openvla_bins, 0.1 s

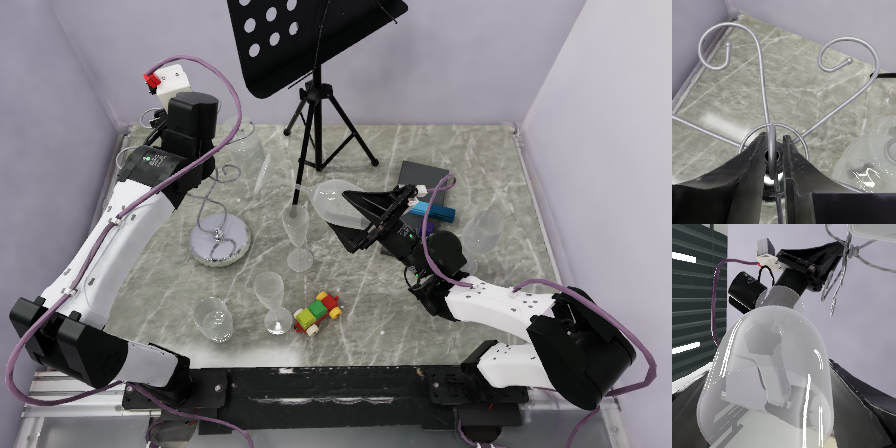R 11 -33 760, -72 -69 1, -40 42 81, 76. L -276 -158 813, -41 -51 76, 90 -37 23, 15. Camera 966, 2 -52 -85

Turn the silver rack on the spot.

128 128 128 128 128 128 159 128 129 127 128 122 121 0
